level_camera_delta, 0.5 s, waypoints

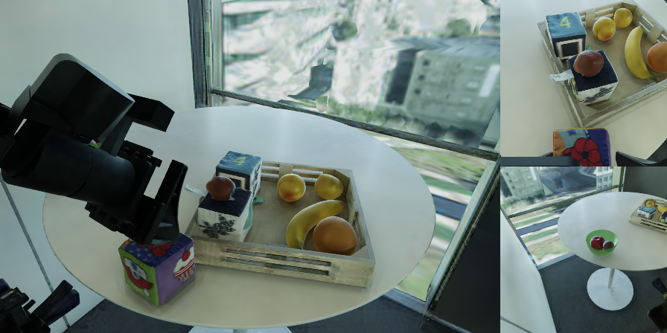R -127 290 324, 43 68 60, 83 -3 -56, 74. Camera 402, 1 50 87, 100 -3 0

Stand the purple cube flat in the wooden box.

R498524501497499506501
